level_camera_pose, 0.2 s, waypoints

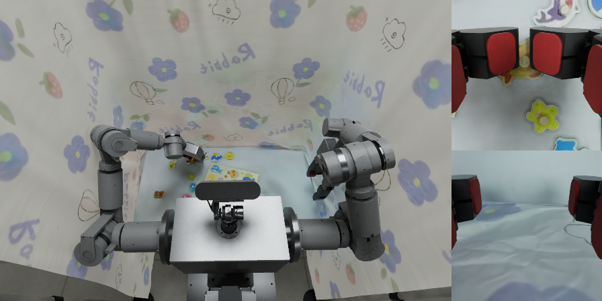R 416 1089 509, -1 100 2, -4 -2 100, 106. L -217 1194 747, 5 94 33, 92 9 -39, 2. Camera 1245, -2 83 55, 100 2 0
R604772377499600502496498600106 L446798437505594533592509461002

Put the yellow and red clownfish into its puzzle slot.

R604772377499600501496498600106 L455799437508594532588509453000
